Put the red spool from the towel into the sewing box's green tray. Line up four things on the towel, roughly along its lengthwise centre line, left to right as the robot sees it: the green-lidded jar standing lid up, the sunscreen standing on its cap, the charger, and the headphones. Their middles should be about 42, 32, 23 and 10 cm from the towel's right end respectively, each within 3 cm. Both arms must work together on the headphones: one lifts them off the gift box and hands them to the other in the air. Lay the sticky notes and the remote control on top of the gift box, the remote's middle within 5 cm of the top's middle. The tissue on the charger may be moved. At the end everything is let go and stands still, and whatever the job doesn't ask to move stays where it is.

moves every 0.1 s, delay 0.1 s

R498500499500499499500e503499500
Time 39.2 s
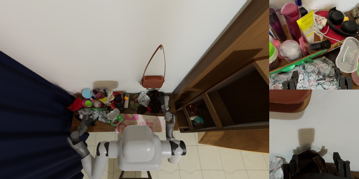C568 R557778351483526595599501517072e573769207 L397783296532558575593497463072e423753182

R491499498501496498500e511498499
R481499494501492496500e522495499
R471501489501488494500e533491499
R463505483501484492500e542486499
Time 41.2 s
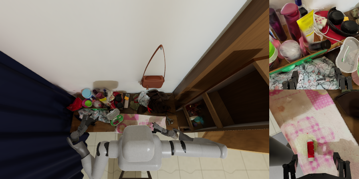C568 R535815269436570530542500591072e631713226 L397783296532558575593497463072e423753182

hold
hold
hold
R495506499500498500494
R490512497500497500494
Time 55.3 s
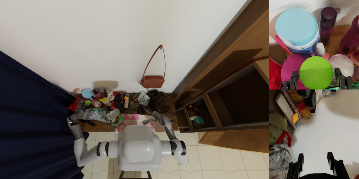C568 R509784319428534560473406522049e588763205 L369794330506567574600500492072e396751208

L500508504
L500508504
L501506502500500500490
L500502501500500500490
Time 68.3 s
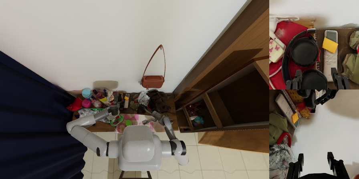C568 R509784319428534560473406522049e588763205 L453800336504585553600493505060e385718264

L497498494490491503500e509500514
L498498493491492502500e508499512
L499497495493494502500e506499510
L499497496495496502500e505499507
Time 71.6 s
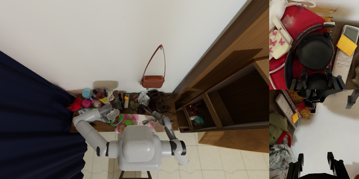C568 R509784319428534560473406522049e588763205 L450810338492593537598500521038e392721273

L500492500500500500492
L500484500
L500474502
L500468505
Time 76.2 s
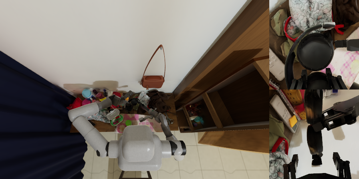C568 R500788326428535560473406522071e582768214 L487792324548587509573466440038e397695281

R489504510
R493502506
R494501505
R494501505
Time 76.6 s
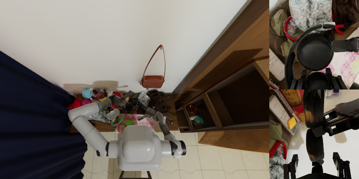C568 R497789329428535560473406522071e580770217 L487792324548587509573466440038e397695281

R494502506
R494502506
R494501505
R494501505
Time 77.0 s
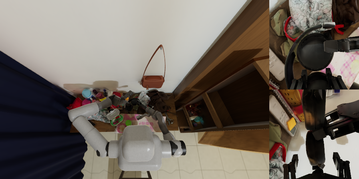C568 R495790330428535560473406522071e578771219 L487792324548587509573466440038e397695281

R496501504
R498500502500500500460
R499499501500500500460
R499499501500500500460
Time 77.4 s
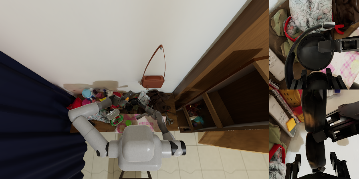C568 R494791331428535560473406522050e577771220 L487792324548587509573466440038e397695281

R499499501500500501460
R499500500500500500469
R500500500500500500469
R500499500500500500470
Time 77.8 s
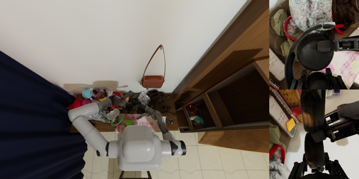C568 R494790331428534560473406522031e577771220 L487792324548587509573466440038e397695281

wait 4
L500500500500500500519
L500500500500500500519
L500499500500500500515
hold
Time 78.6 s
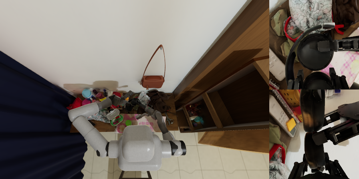C568 R494791331428535560473406522031e577771220 L487792324548587509573466440054e397695281

hold
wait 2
L495492499
L491485498
L488478500
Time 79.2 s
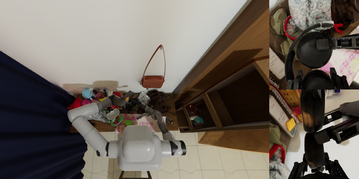C568 R494790331428535560473406522031e577771220 L485789323548587509573466440055e395694279

L487475499
L488475500501500499517
L489478500501500499517
L493487500500500500511
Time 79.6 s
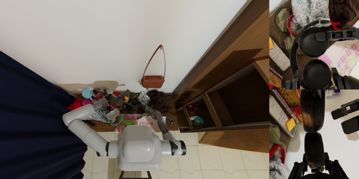C568 R494790331428535560473406522031e577771220 L480780322548587509573466440070e392691274

L498495501
hold
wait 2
R511502490
R521504480
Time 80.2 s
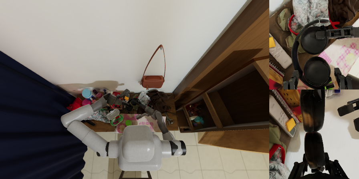C568 R494790331427534560474406522031e578771219 L480779323548587508573466440071e391690272

R518507484
R518506483
R523504479
R529508474
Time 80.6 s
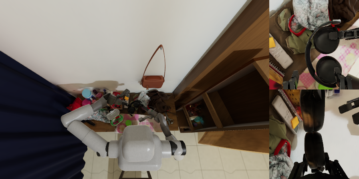C568 R503791323427534560474406521031e584767211 L480779323548587509573466440071e391690272

R518506483
R518506483
R523505479
R529509474
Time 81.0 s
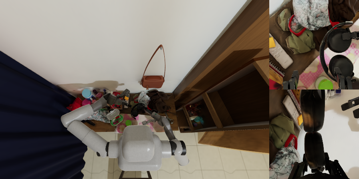C568 R510792317427533560474406521031e589762204 L480779323548587509573466440071e391690272

R519506482
R519507483
R524506480
R530511475
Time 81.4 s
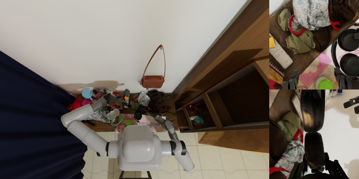C568 R520794308427533560474406521031e595754196 L480779323548587509573466440071e391690272

R519508483
R520510484
R525510482
R532516478
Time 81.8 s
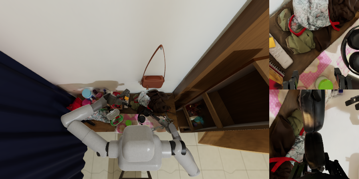C568 R528796303427533560475406521031e599748191 L480779323548587509573466440071e391690272

R521511486
R521512487
R526513485
R533519481
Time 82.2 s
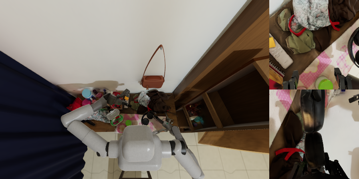C568 R537800297427533560475406521031e602742188 L480779323548587509573466440071e391690272

R521513487
R521513488
R526513487
R534519484
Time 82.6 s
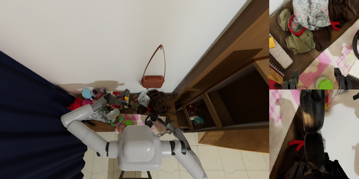C568 R546804292427533560475406521031e605738186 L480779323548587509573466440071e391690272

R522513489
R521515489
R524516487
R528520486
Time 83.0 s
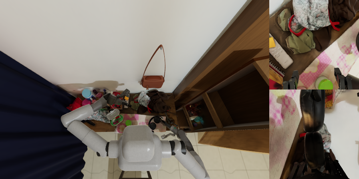C568 R556809287427533560474406521031e607736187 L480779323548587509573466440071e391690272

R518523491
R510527495
R504523499
R502518501
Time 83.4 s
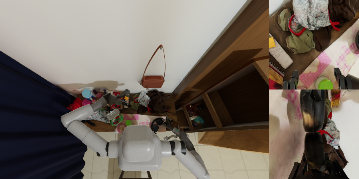C568 R562819284427534560474406522031e608737190 L480779323548587509573466440071e391690272

R500509502499500499514
R499501502498500498514
R499500501495500493518
R499502500492500490508
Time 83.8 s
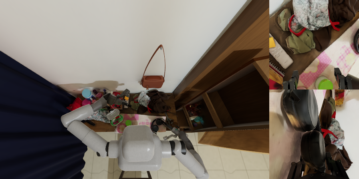C568 R562821285429538559471407524043e608739190 L480779323548587509573466440071e391690272

R498501500490500488511
R498501500488499486508
R498500500488499486512
R498499501489499486508
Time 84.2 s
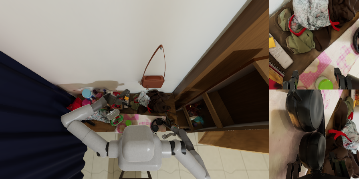C568 R562823285439562550453421540058e608735187 L480779323548587509573466440071e391690272

R501499498493499490507
R505498496497499495500
R511501491498500497500
R513501489
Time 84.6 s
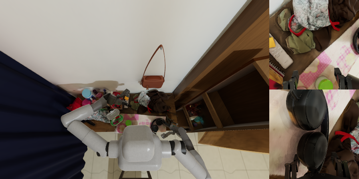C568 R562822284445570546446428545065e608734187 L480779323548587509573466440071e391690272

R515498487
R516496487
R515480488499500499505
R512465489499500499505
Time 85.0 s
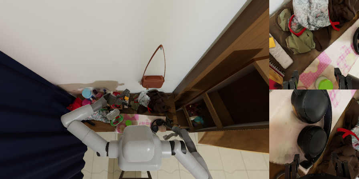C568 R567819280445570546446429545066e609728184 L480779323548587509573466440071e391690272

R511462490499499499506
R511466490
R508482494e491491488
R504496497e492500493
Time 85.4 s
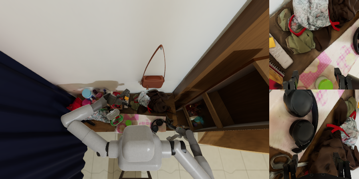C568 R571805277445570545446429545071e608720179 L480779323548587509573466440071e391690272

R502501499
R502501499
R502502499
R502502499
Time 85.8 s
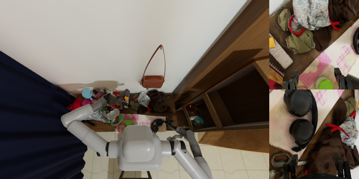C568 R571804277445570545446429545072e606720177 L480779323548587509573466440071e391690272

hold
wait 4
L500500502501499500500e499501500
L501502508503497500500e500502501
L501505517505494500500e501503502
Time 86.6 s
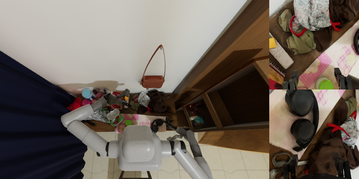C568 R571805277445571545446429545072e606720177 L480779325548587512574467441071e391691273

L500508524507491500500e502504504
L499508531509488500500e503505505
L495510535510484501500e503507506
L490511537510481502500e504508507
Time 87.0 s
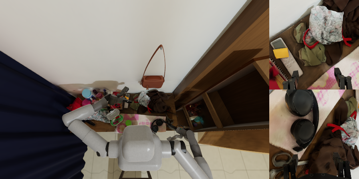C568 R571805277445571545446429545072e606720177 L479782338543584531584475451071e392692274

L485511536510479502500e505509508
L478511535509476503500e505510508
L471513530508474504500e505511508
L466514523506472504500e506512508
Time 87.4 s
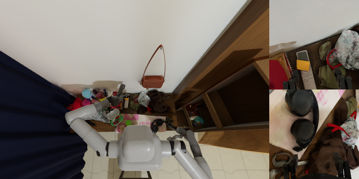C568 R571805277445571545446429545072e606720177 L471785351528580553596483476071e393695277

L462516514504471504500e506512508
L459517505503471504500e506512507
L458518496501471505500e505512506
L458519487499472505500e505512506
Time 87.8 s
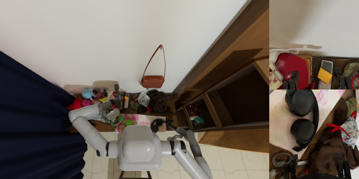C568 R571805277445571545446429545072e606720177 L454790357497577564598490517071e396700280

L463518481498474504500e505511505
L467517477497476503500e504510504
L473515475496479503500e504509504
L479513477496483502500e503507503
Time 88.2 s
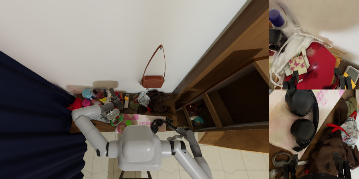C568 R571805277445571545446429545072e606720177 L439797349470578555585496552071e398704282

L486510482498488501500e502506502
L491506488499493501500e501504501
L496503494499497501500e501502501
L500502497
